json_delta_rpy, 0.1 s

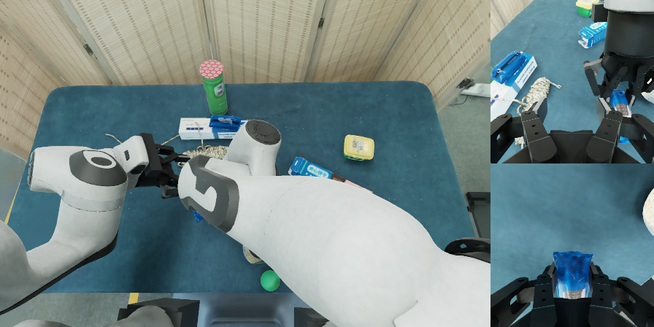R 340 83 97, -19 33 -93, -88 -47 1, 35. L 401 160 179, 30 -63 -71, -91 -43 -1, 62. Camera 147 -17 856, 38 4 -92, 6 -100 -2

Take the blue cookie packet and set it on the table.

{"right": {"position": {"x": -22.3, "y": 1.9, "z": -10.8}, "rotation": {"roll": 0.0, "pitch": 0.1, "yaw": 0.7}, "grip": 0.41}, "left": {"position": {"x": 0.2, "y": -0.1, "z": 0.4}}}
